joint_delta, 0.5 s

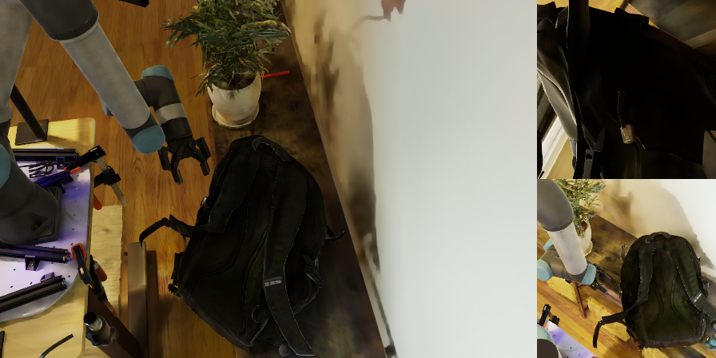R joints -160 -51 132 -159 -146 -105, 397 70 439, 17 -82 -55, 79 45 -41, 80. Camera 469 -583 1333, 11 56 -82, 98 -20 0

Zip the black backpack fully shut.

R510515494523475491501
